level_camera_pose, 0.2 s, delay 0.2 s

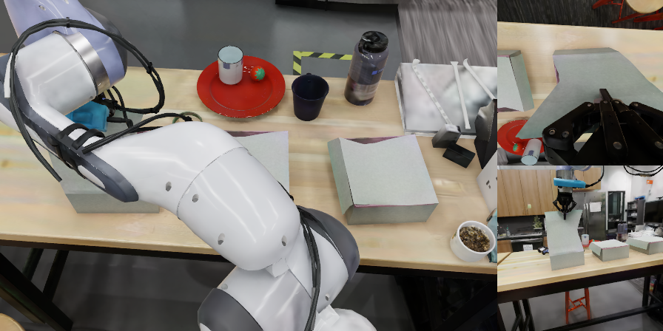R -304 651 552, -9 99 10, -99 -10 3, 0. Camera 941, 0 81 58, 100 0 0
R424663388491599510401490503000

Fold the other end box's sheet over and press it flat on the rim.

R423675405487598516401487499000
